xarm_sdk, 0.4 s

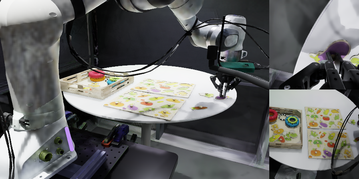R 676 -401 17, 9 3 -100, -25 97 0, 12. Camera -346 -408 371, 86 38 -33, 40 -92 0
arm.set_servo_cartesian([675.7, -401.3, 17.1, 179.9, 5.4, -165.3])
arm.set_gripper_position(118)

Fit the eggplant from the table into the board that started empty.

arm.set_servo_cartesian([674.5, -400.1, 20.3, 179.7, 5.3, -165.1])
arm.set_gripper_position(0)
